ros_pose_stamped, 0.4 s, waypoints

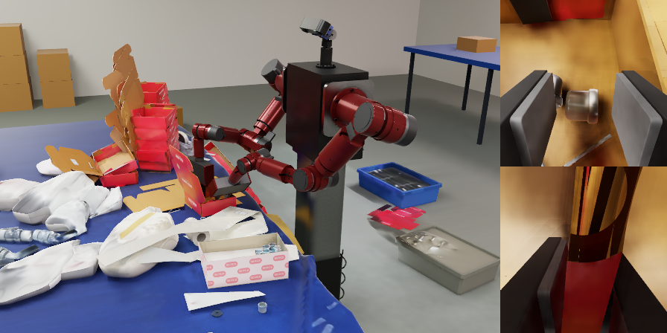R 411 -273 28, 0 0 -100, -29 96 0, 12. L 349 -174 49, 10 -71 -70, -99 -13 0, 33. Camera 903 1675 877, -32 -88 -34, -94 34 0
right_pose: {position: {x: 0.4114, y: -0.2730, z: 0.0275}, orientation: {x: -0.147, y: 0.989, z: 0.002, w: 0.001}}
right_gripper: {position: 0.0119}
left_pose: {position: {x: 0.3494, y: -0.1740, z: 0.0488}, orientation: {x: 0.692, y: -0.608, z: 0.294, w: 0.256}}
left_gripper: {position: 0.0326}

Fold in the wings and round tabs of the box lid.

right_gripper: {position: 0.0103}
left_pose: {position: {x: 0.3393, y: -0.1411, z: 0.0999}, orientation: {x: 0.695, y: -0.609, z: 0.287, w: 0.252}}
left_gripper: {position: 0.0464}
